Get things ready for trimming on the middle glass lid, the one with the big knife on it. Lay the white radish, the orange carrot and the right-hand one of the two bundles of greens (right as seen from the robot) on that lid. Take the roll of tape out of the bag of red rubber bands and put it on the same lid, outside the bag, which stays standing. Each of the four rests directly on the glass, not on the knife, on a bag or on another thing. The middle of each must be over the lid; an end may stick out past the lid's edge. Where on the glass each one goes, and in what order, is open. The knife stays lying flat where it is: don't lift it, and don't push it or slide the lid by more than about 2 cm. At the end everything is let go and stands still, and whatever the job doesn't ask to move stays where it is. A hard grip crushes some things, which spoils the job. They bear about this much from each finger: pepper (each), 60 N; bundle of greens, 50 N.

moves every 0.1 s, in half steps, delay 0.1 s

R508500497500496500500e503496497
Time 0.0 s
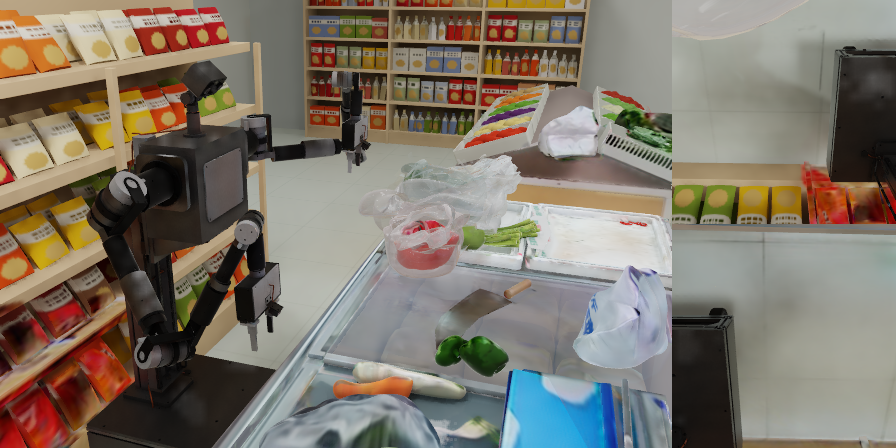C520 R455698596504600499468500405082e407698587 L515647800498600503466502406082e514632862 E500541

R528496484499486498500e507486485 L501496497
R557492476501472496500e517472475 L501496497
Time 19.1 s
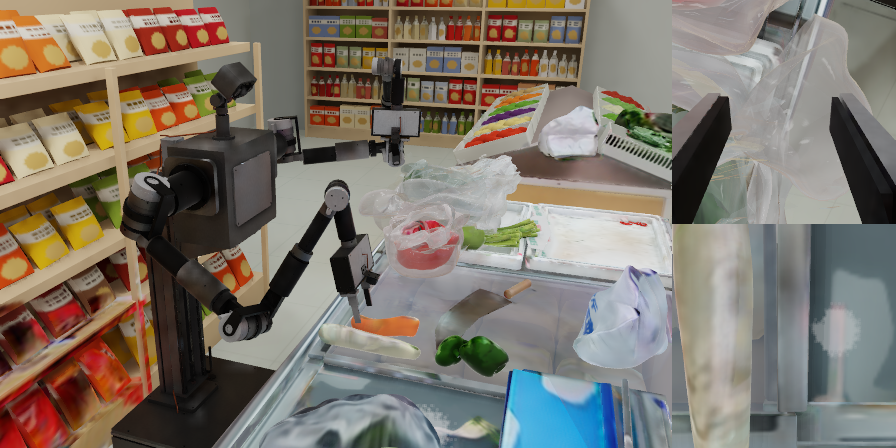C520 R516681597521598493466500406081e453680587 L547634765499600503400498509033e549624821 E500541

L526560379516530492500e501480414
L533576363520538486500e497476398
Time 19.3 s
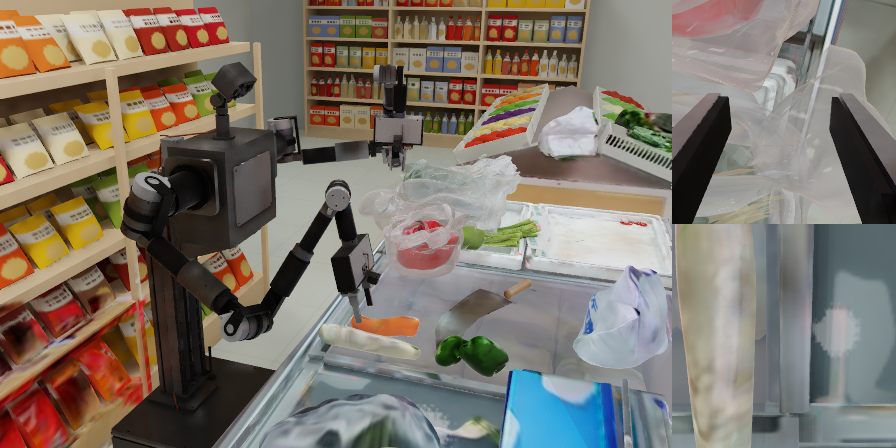C520 R516681598521598493467500406081e454680587 L549639755501600507402500518033e549623814 E500541

L539584365525542482500e491474392
L541584377526544479500e485476394
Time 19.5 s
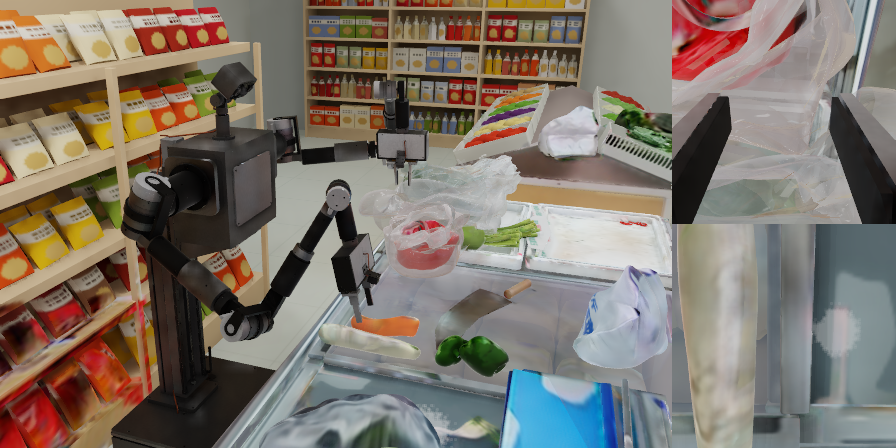C520 R517681598521598493467500406081e454680587 L553647740508599514406503533033e549620804 E500541

L540574397526540477500e483482404
L535556423522532479500e482486425
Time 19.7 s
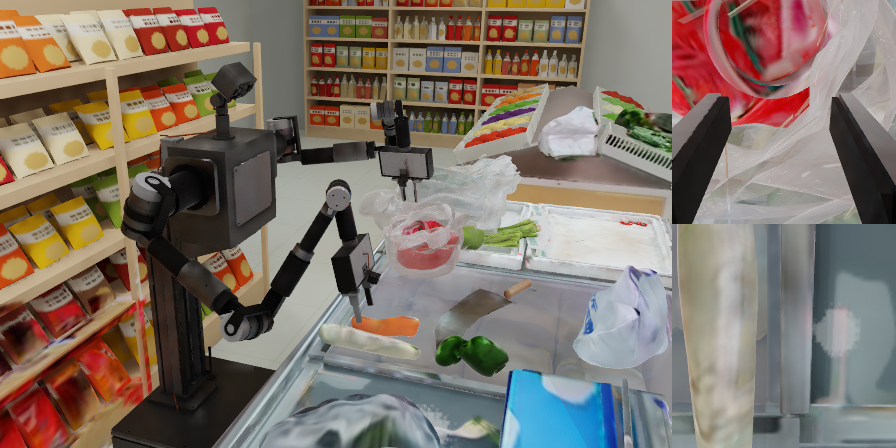C520 R517681598521598493467500406081e454680587 L558656728519596521413507548033e547618793 E500541

L521532454514520486500e489492453
L507512485505508496500e495498482
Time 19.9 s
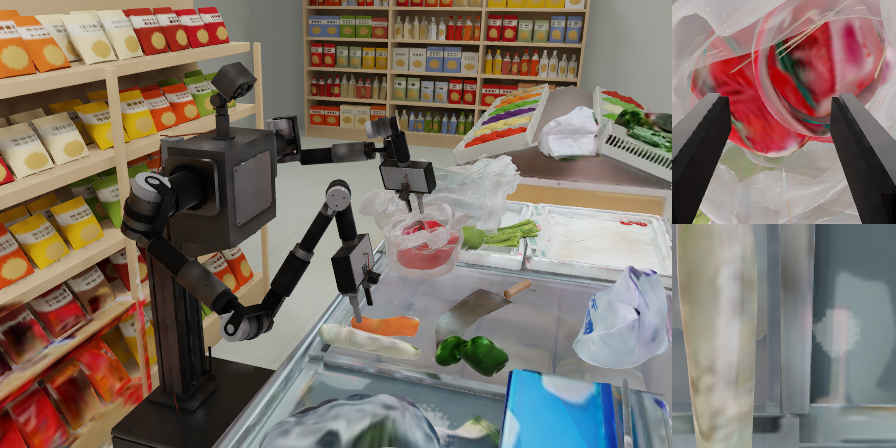C520 R516681598521598493467500406081e454680587 L561661720528593525419509558033e546617786 E500541

hold
hold
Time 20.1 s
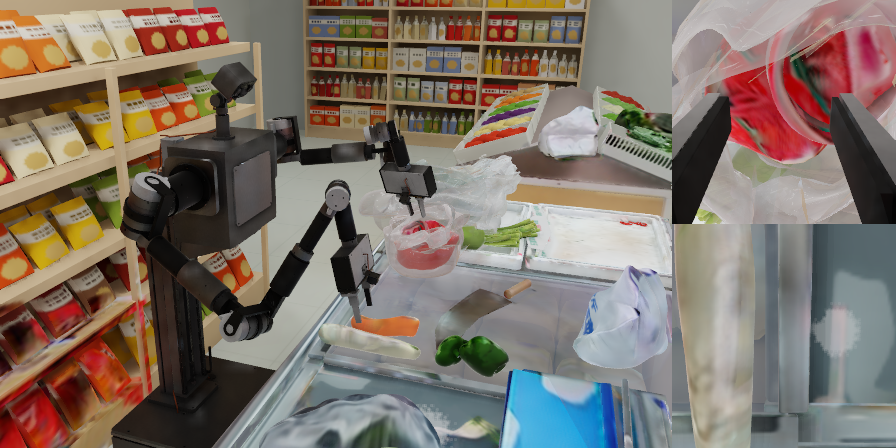C520 R516681598521598493467500406081e454680587 L562662719529592525420509560033e546617784 E500541

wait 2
L518540508500498500500e504524511
L546620525500494500500e512568536
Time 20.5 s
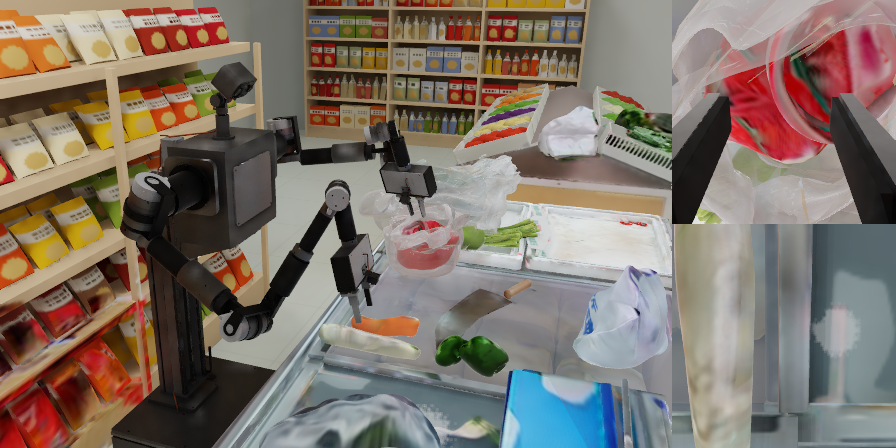C520 R516681598521598493467500406081e454680587 L562663719529592525420509560033e546618785 E500541

L548640535502494499500e511580541
L522576524e504544522
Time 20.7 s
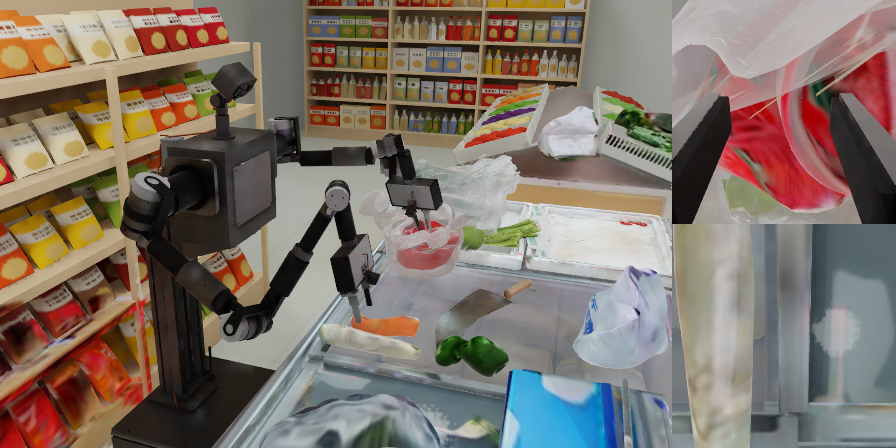C520 R516681597521598493467500406081e453680587 L568676722529592525419510557033e547624789 E500541

L502518506
hold
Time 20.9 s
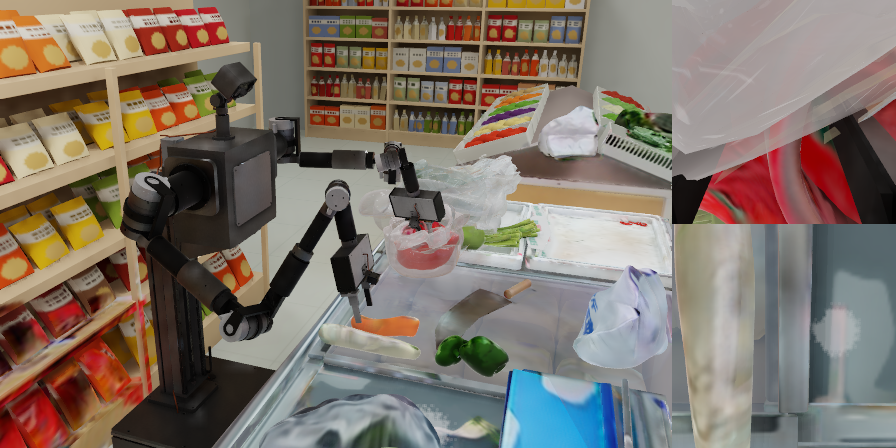C520 R516681598521598493467500406081e454680587 L569682724529592527418509557033e547628791 E500541

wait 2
L500500500500500500494
L500500500500500500494
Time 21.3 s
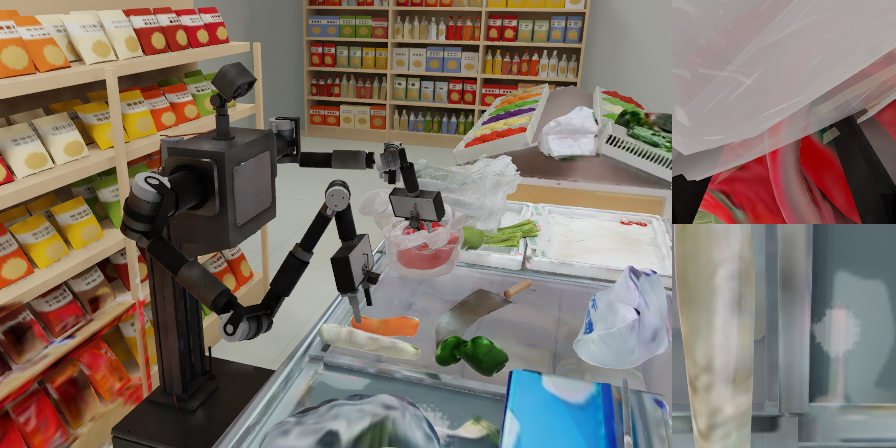C520 R516681598521598493467500406081e454680587 L569682724529592527418509557032e547628791 E500541

L501500502501500502487
L500500500500500500487
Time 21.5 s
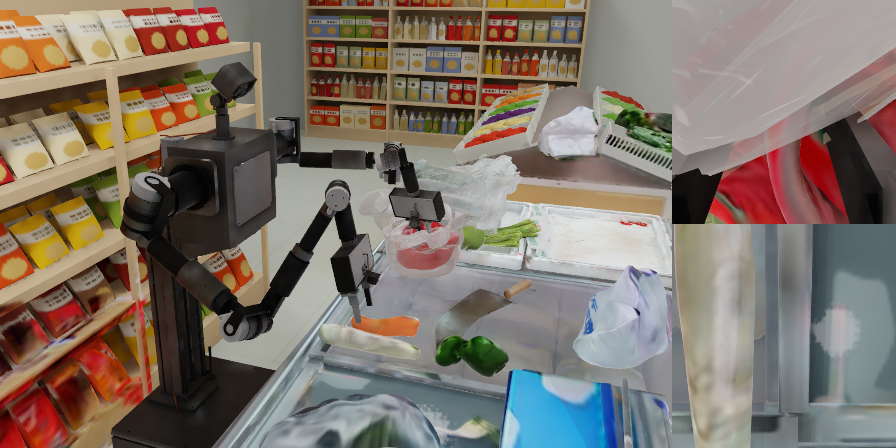C520 R516681598521598493467500406081e454680587 L569682724529592527418509557025e547628791 E500541

L500500500500500500488
L500500500500500500490
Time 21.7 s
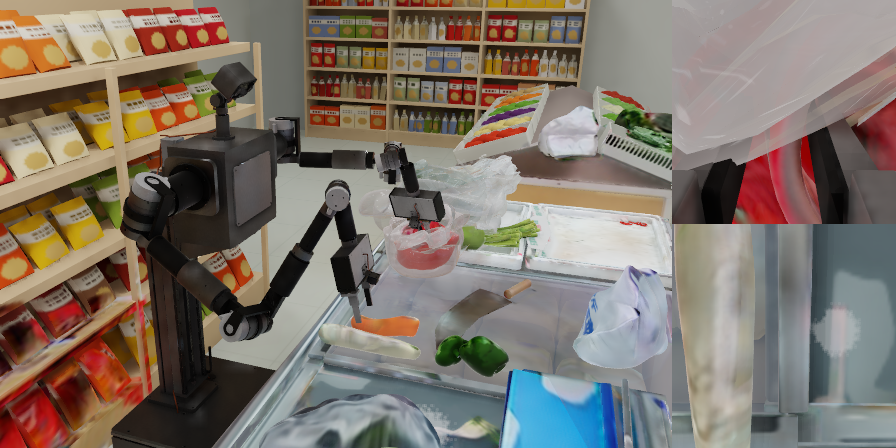C520 R516681598521598493467500406081e454680587 L569682724529592527418509557016e547628791 E500541

L500500500500500500492
L500500500500500500492
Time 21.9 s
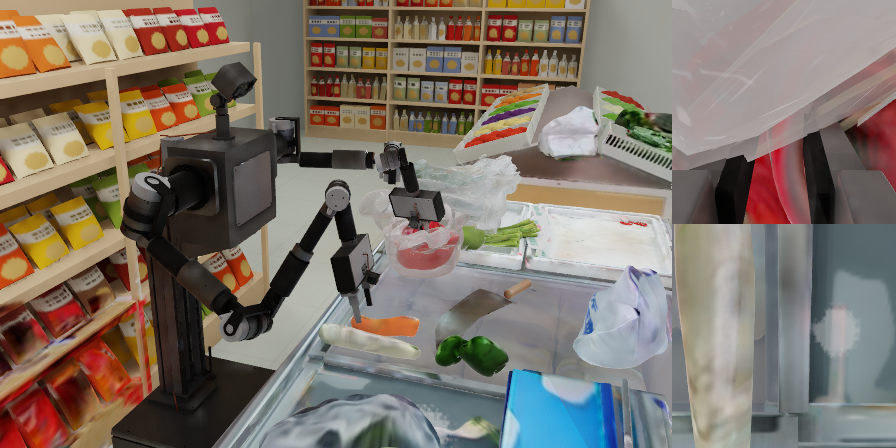C520 R516681598521598493467500406081e454680587 L569682724529592527419509557013e547628791 E500541

L500500500500500500495
L500500500500500500504
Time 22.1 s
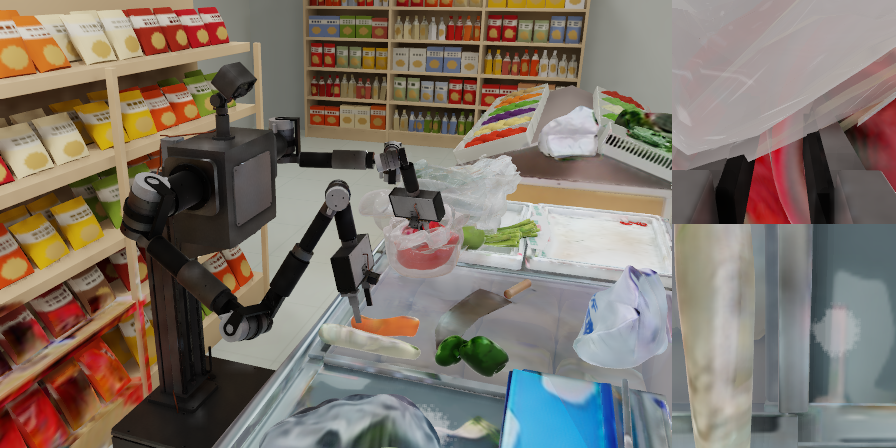C520 R516681598521598493467500406081e454680587 L569682724529592527419509557013e547628791 E500541

L500472500
L500444500
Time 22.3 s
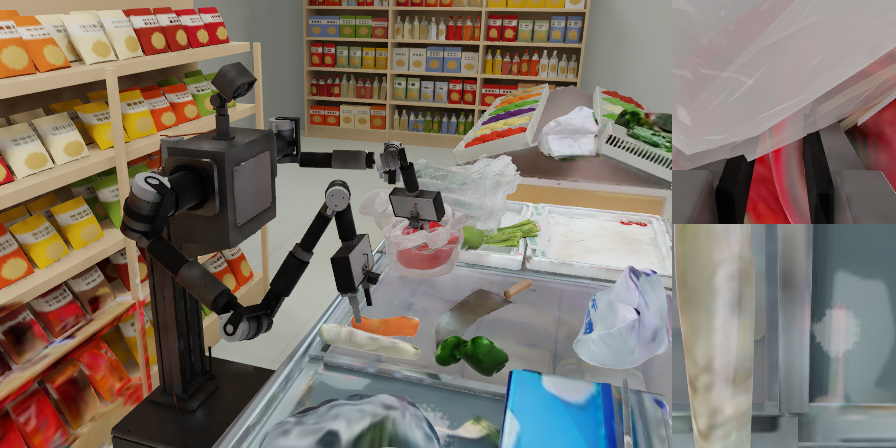C520 R516681598521598493467500406081e454680587 L569681724529592527419509557013e547628791 E500541

L501414497
L501394497
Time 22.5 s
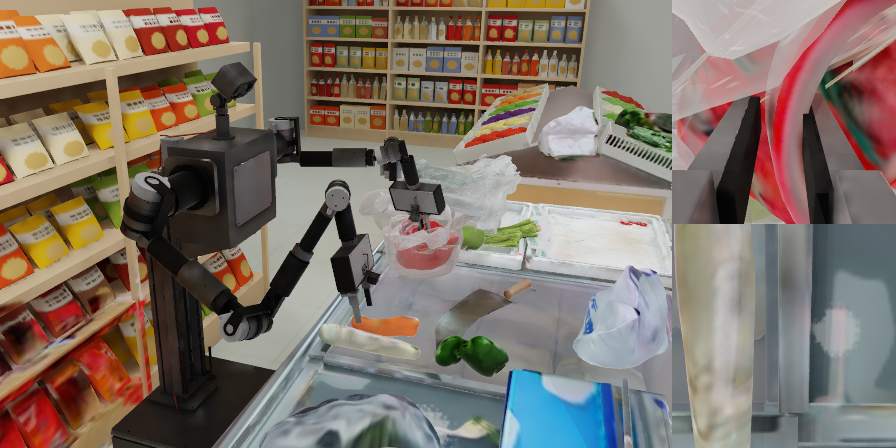C520 R516681598521598493467500406081e454680587 L569674724529592527418509557013e547624790 E500541

L498390477486500509500
L491396459474500521500
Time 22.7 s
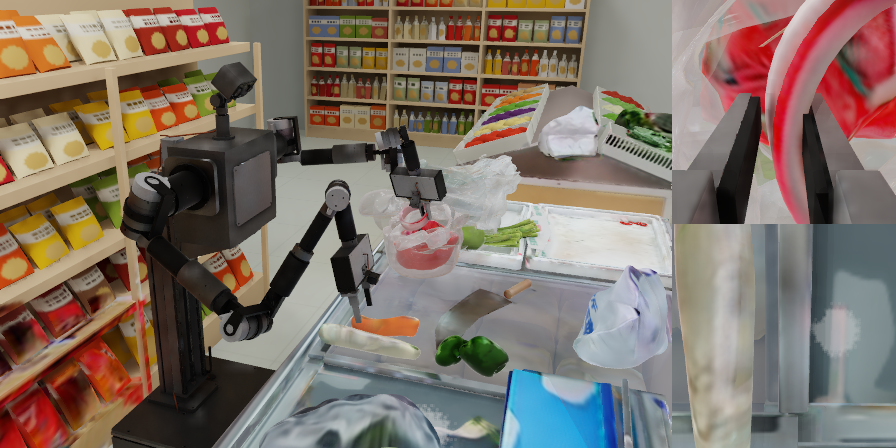C520 R516681598521598493467500406081e454680587 L569663723527593525418509557013e547618789 E500541

L485410437471500524500
L480424420473500525500
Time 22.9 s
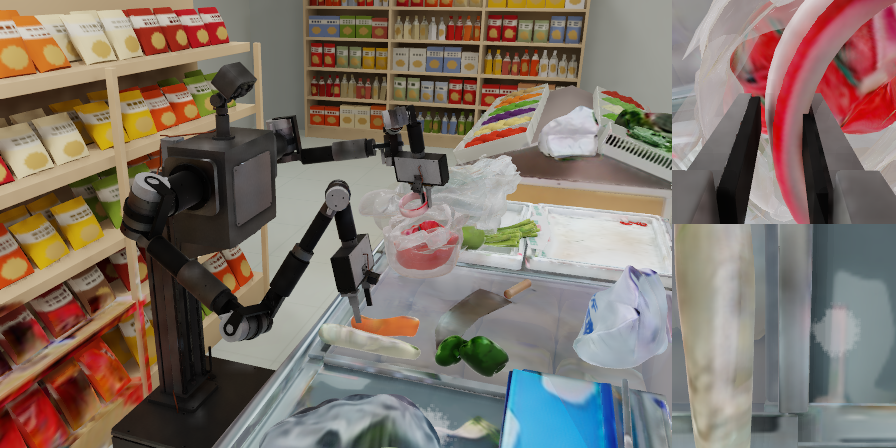C520 R516681598521598493467500406081e454680587 L568653718519597516417507556013e546613787 E500541

L478434408473500525500
L477438406473500523500
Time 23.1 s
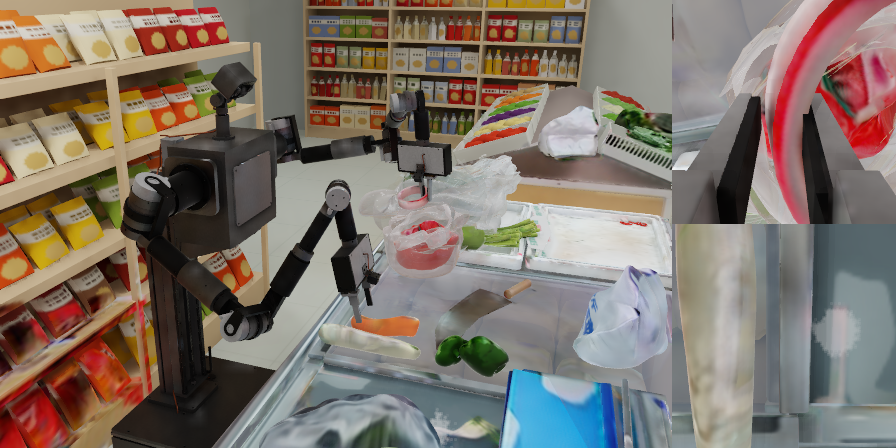C520 R516681598521598493467500406081e454680587 L566646709509599506417505555013e544609783 E500541

L475438407473500523500
L475438407471500526500
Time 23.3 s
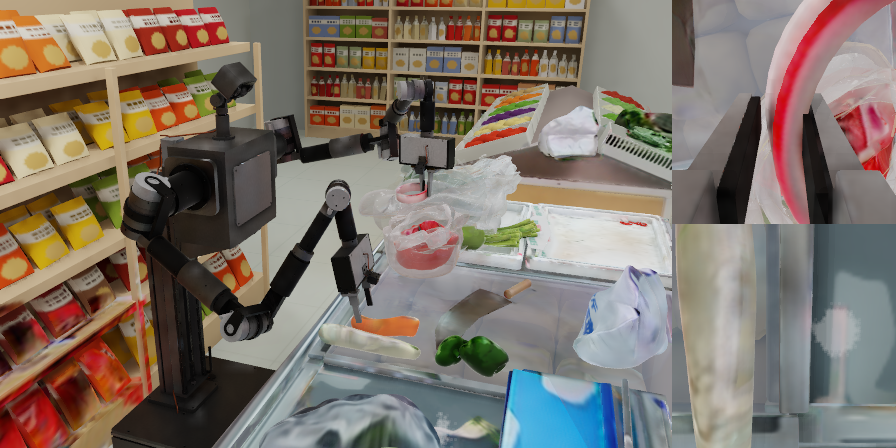C520 R516681598521598493467500406081e454680587 L564639699501600495416503554013e541606777 E500541

L484464446484500515500
L494488485
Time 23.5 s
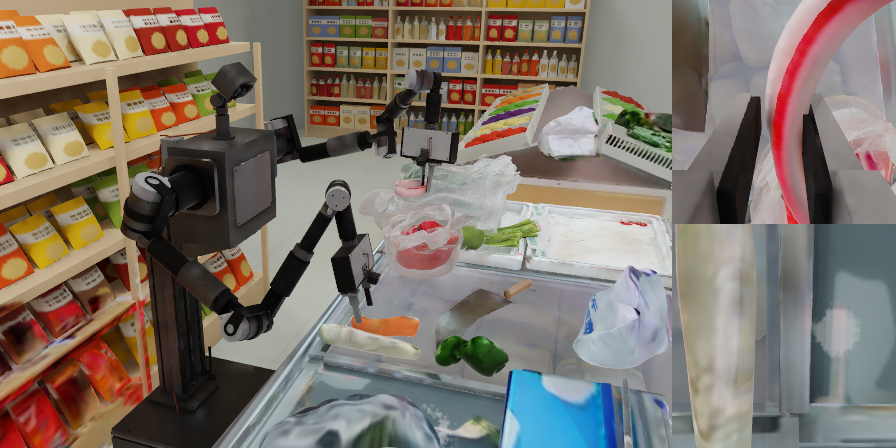C520 R516681598521598493467500406081e454680587 L561634690492599486416501554013e539603773 E500541

hold
hold
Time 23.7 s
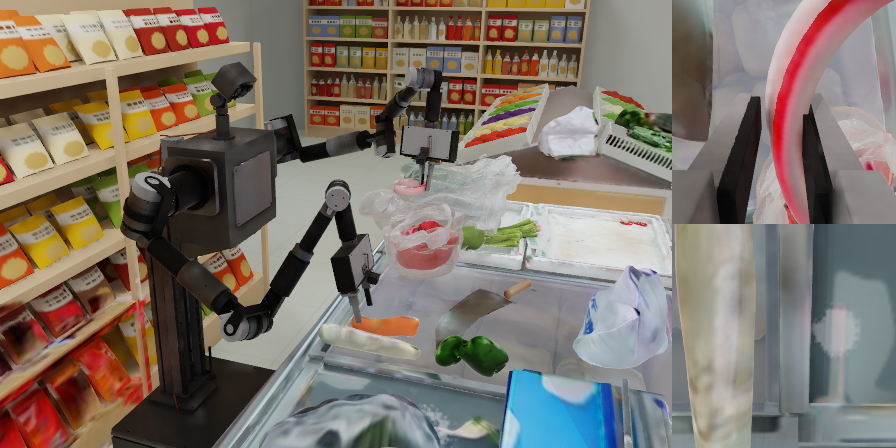C520 R516681598521598493467500406081e454680587 L561633689492599485416501554013e538602772 E500541

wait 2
L504516494e503508503
L512556480499498496500e508524505
L521612464496498495500e515544511
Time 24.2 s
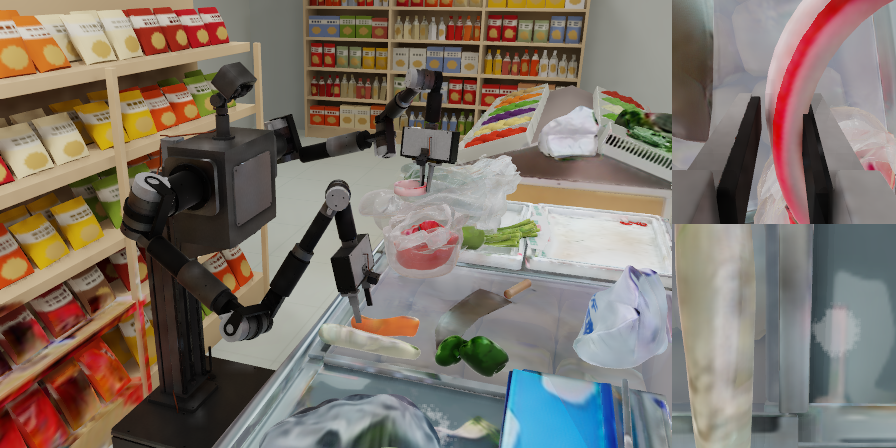C520 R516681598521598493467500406081e454680587 L562635688493599485416502554013e539603772 E500541

L520662458e518562513
L514702463e518574513
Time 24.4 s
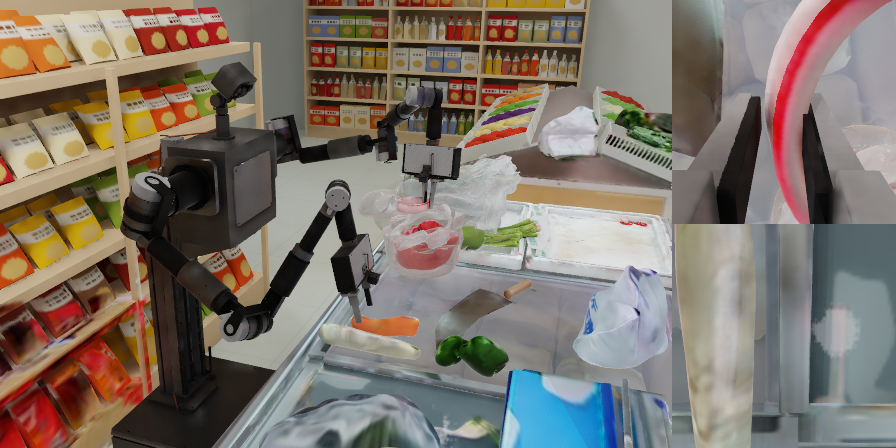C520 R516681598521598493467500406081e454680587 L564649683494598483416504553013e540609773 E500541

L496726472e515580518
L479732489501500504500e515582522
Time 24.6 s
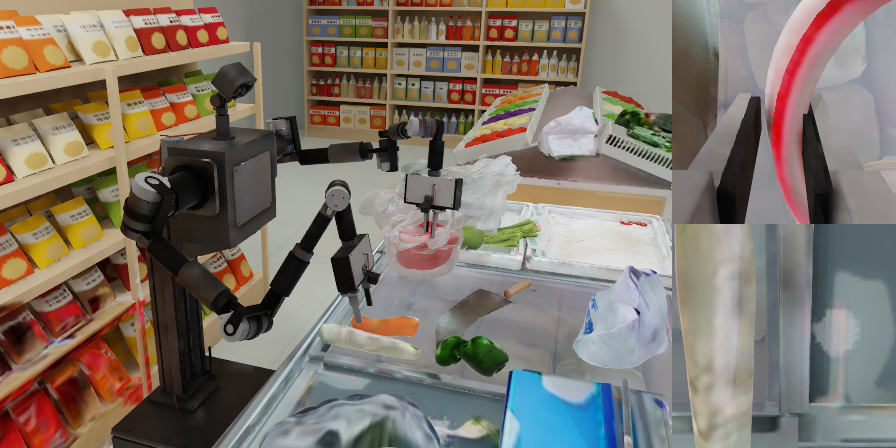C520 R516681598521598493467500406081e454680587 L564671678494598482416505553013e542616774 E500541

L467714504500502506500e510576522
L465670515503502507500e506560517
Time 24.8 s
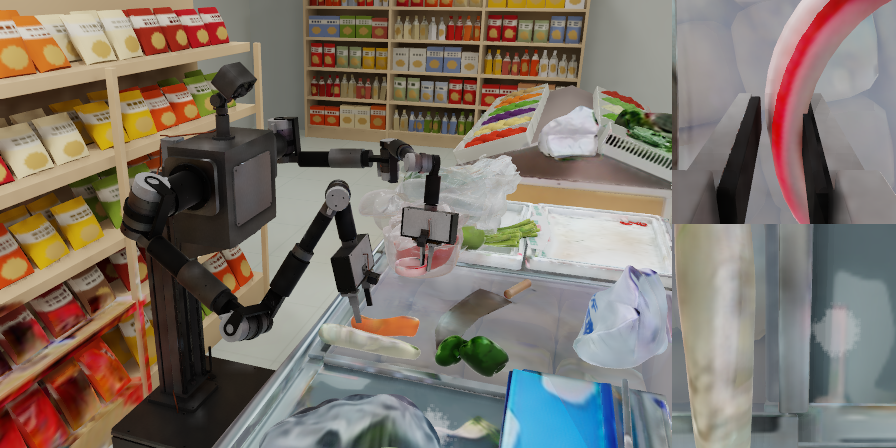C520 R516681598521598493467500406081e454680587 L562694677493598482416504554013e543624776 E500541

L473604514502502506500e502536510
L490542508e501514504
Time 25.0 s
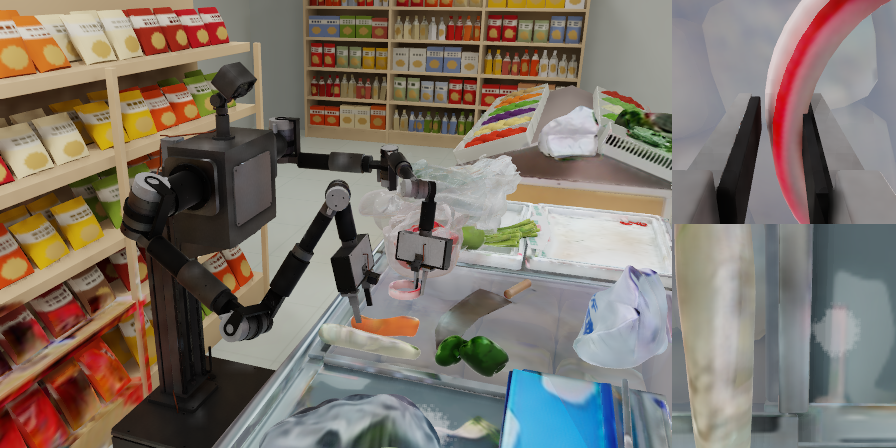C520 R516681598521598493467500406081e454680587 L558710679490598483416501554013e544630777 E500541

L499508503
hold
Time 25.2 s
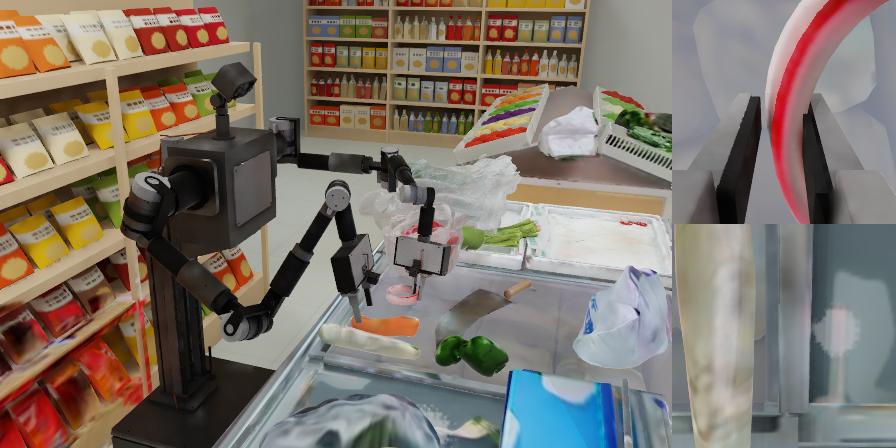C520 R516681598521598493467500406081e454680587 L557712679490598483416501554013e544631778 E500541

hold
hold
L500500500500500500540
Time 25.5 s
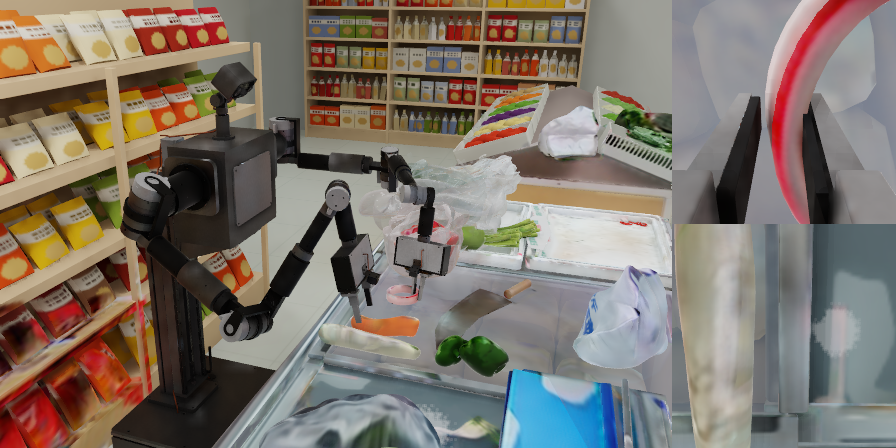C520 R516681598521598493467500406081e454680587 L557712679490598483416501554013e544631778 E500541

L500496500500500500540
L500478500500500500540
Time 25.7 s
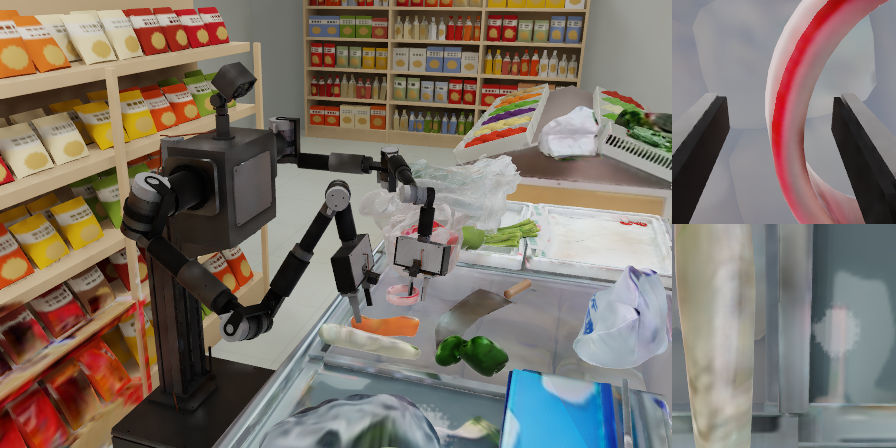C520 R516681598521598493467500406081e454680587 L557712679490598483416501554044e544631778 E500541

L500460500500500500529
L502426499500500500513
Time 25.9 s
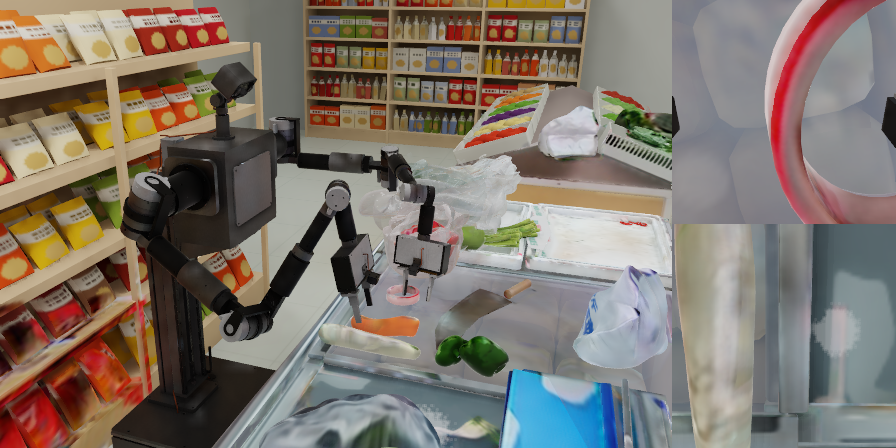C520 R516681598521598493467500406081e454680587 L557710679490598483416501555074e544629778 E500541

L500404500
L501394497499484498500
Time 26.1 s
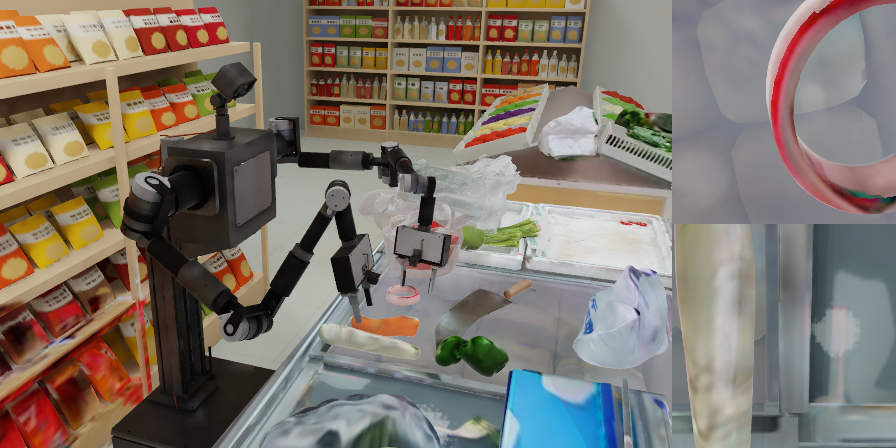C520 R516681598521598493467500406081e454680587 L557702679489598483416500555081e544625778 E500541

L503394497499468498500
L501392497499464498500
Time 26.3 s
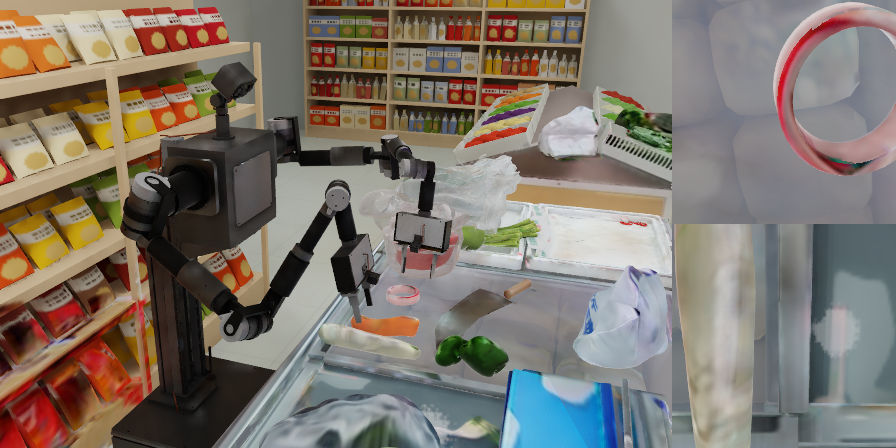C520 R516681598521598493467500406081e454680587 L557691679491598482412500547082e544619779 E500541

L501394497499464498500
L501394497497464499500
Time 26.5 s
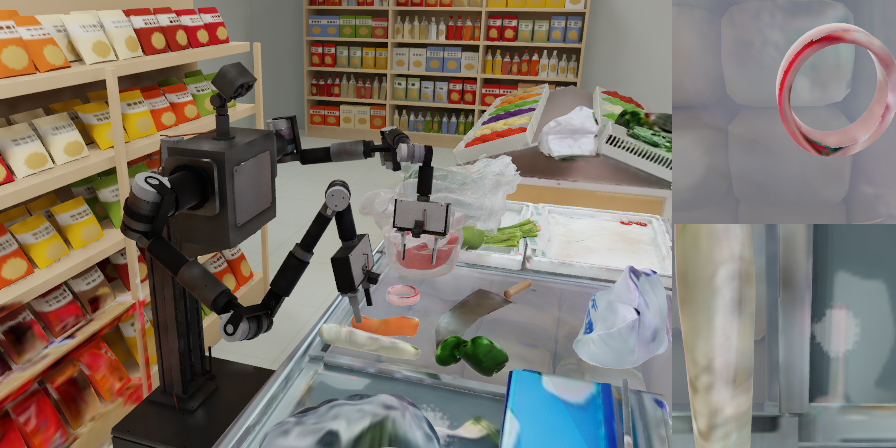C520 R516681598521598493467500406081e454680587 L558680679494598481406501534082e543612779 E500541

L502394499498464501500
L502394499500464500500
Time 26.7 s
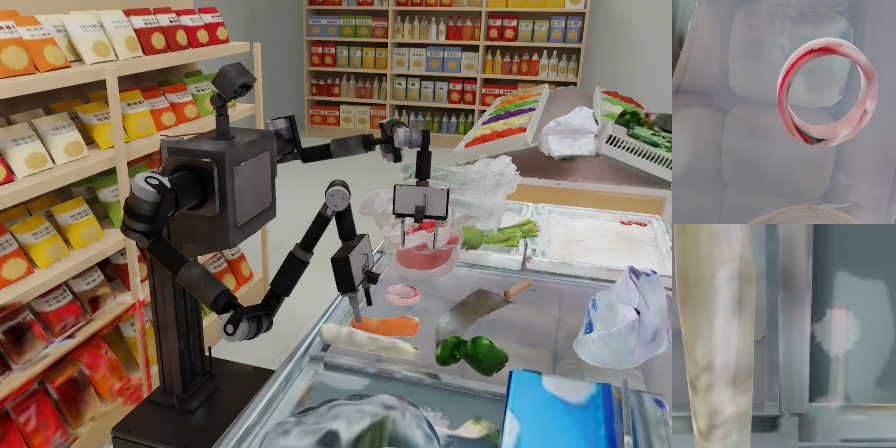C520 R516681598521598493467500406081e454680587 L557669679496598480402500521082e542606780 E500541

L504394499499464498500
L501438497499480498500
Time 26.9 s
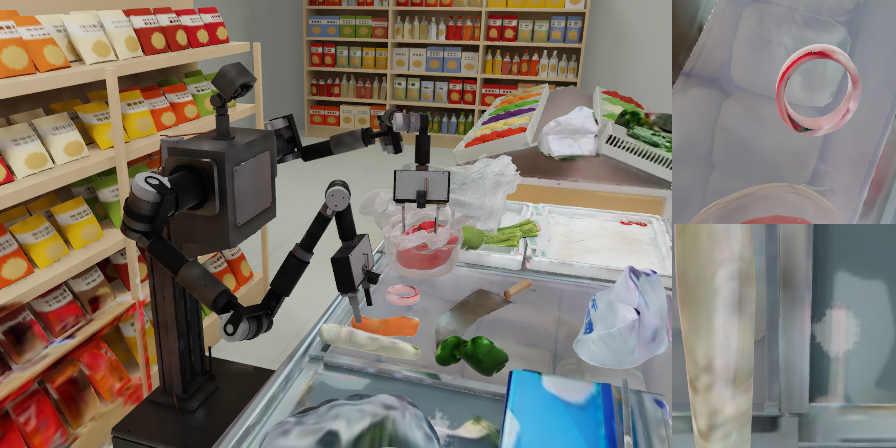C520 R516681598521598493467500406081e454680587 L558658679499598480400500507082e541600780 E500541

L501480497
hold
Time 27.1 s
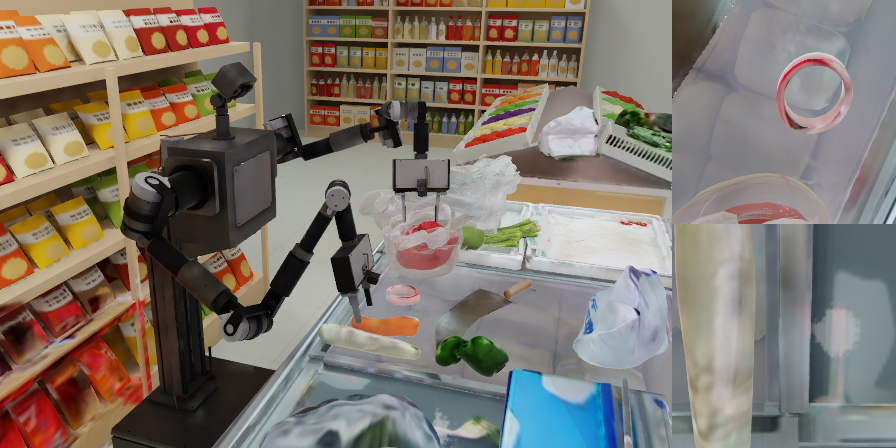C520 R516681598521598493467500406081e454680587 L558652679501598479400501501082e539596779 E500541

hold
hold
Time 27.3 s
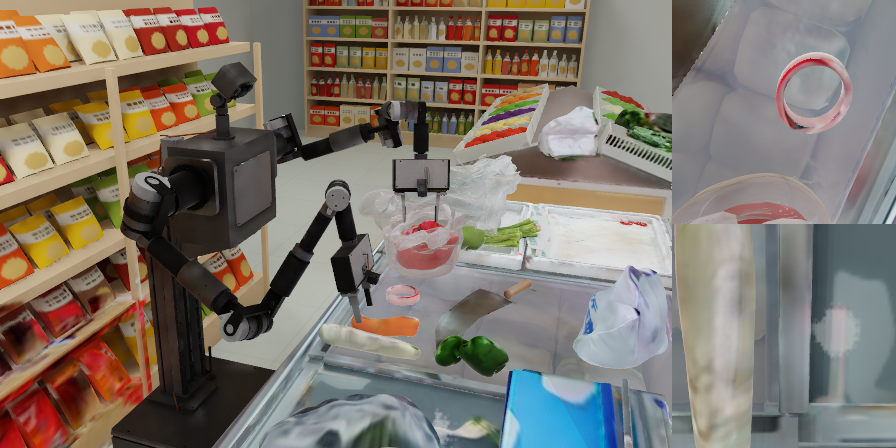C520 R516681598521598493467500406081e454680587 L558652679501598479400501501082e539596779 E500541

L521502511498492501500e506508510
L580506540496470501500e520526535
L651518586494442502500e535552564
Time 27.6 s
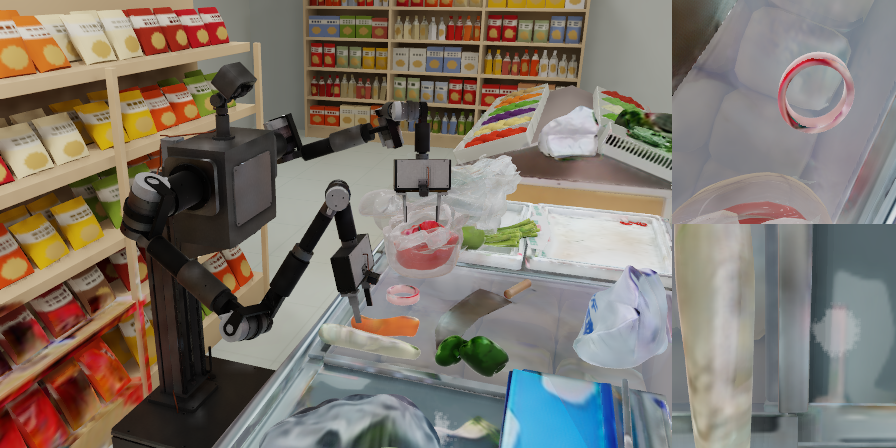C520 R516681598521598493467500406081e453680587 L562653680501598479400501496082e541598781 E500541

L703540638493418503500e542574593
L728564695493402505500e540590615
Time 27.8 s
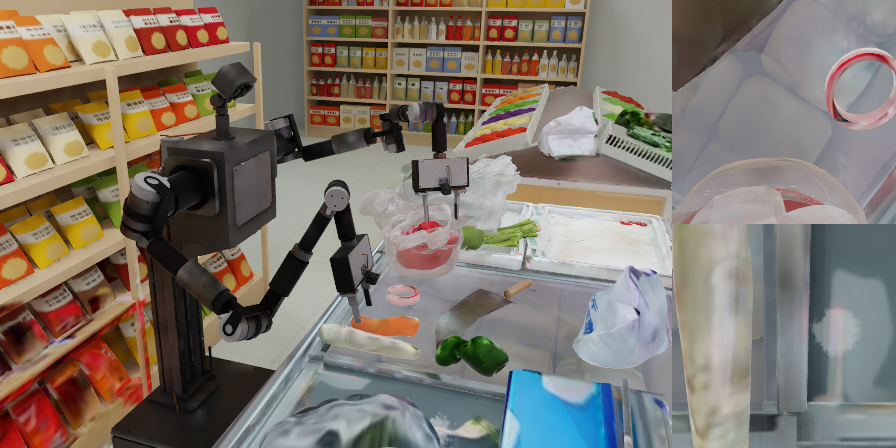C520 R516681597521598493466500406081e453680587 L580655691507597478404500471082e544604788 E500541

L721586745497396508500e531596623
L619558653500440504500e514558574
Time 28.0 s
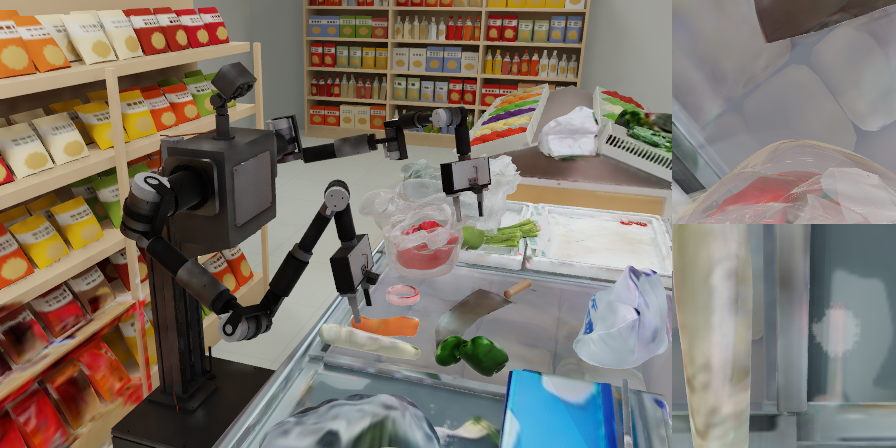C520 R516681597521598493466500406081e453680587 L604662713514597480422498437082e548612799 E500541

L597562662501442504500e506552571
L614578722505422502500e502564589
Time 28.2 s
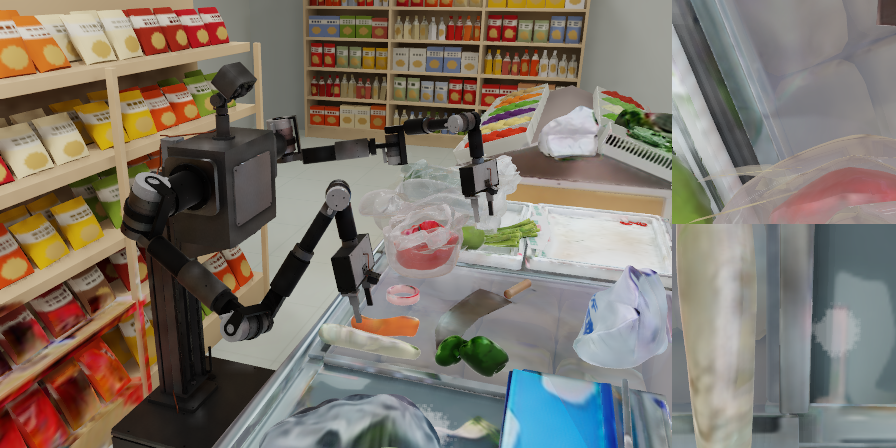C520 R516681598521598493467500406081e454680587 L617668731517597484439497421082e549619809 E500541

L597584733508426503500e497562589
L547552643503456503500e495538553
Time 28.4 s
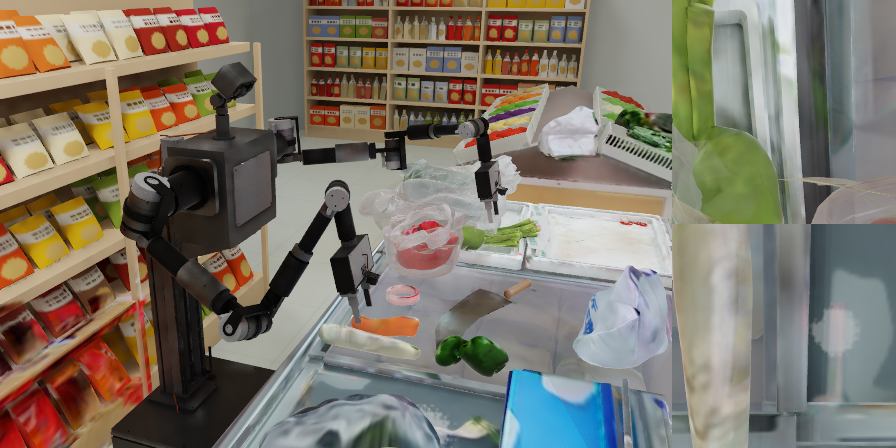C520 R516681597520598493467500406081e453680587 L629677755520598492464499407082e549625817 E500541

L515520556501484502500e498514522
L502504510
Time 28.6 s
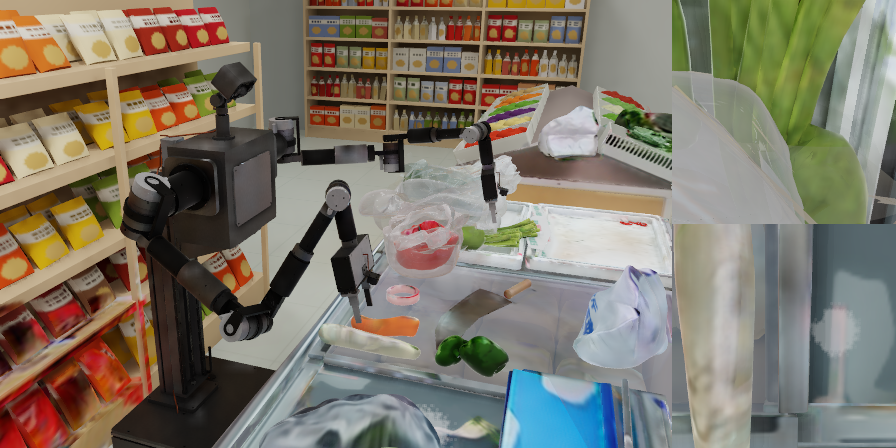C520 R516681598520598493467500406081e454680587 L632681768519598496477500403082e548629822 E500541

hold
hold
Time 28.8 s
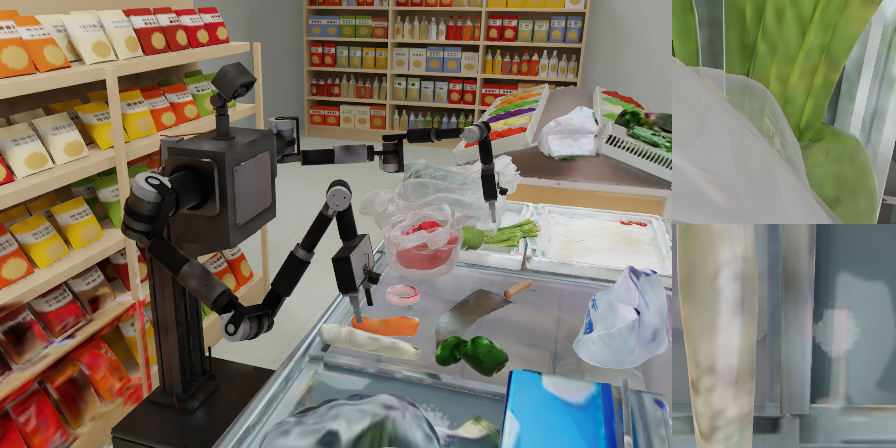C520 R517681598520598493467500406081e454680587 L632681769519598496477500403082e548629823 E500541

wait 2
L503528497e499504503
L508594493500498500500e498516507
L503646497e498526511
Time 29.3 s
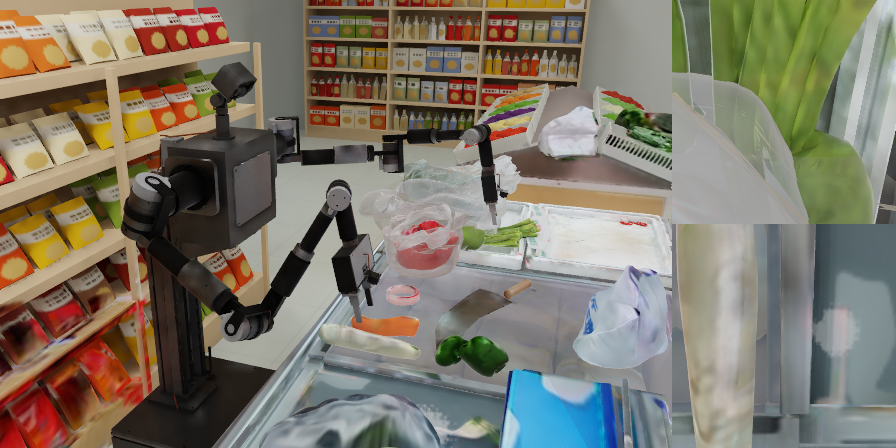C520 R517681598520598493467500406081e454680587 L633686767520598495477499403082e548629823 E500541

L496628506e498524511
L495560508e498512505
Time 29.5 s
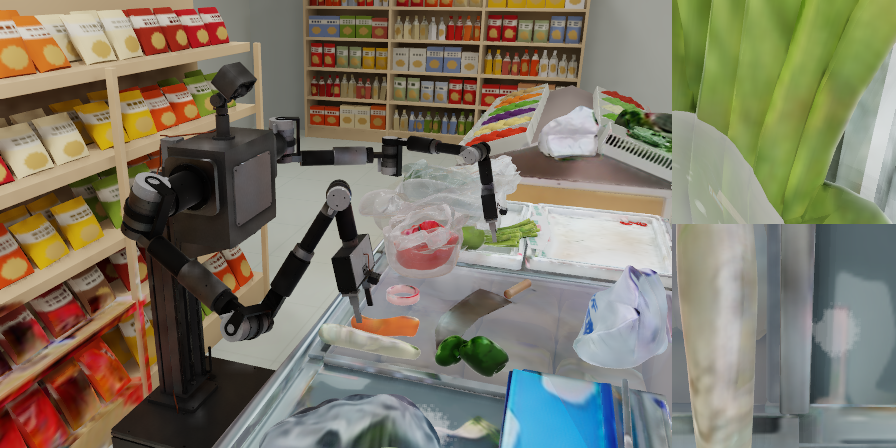C520 R517681598520598493467500406081e454680587 L633701767520598495478499403082e548632824 E500541

L500512504
hold
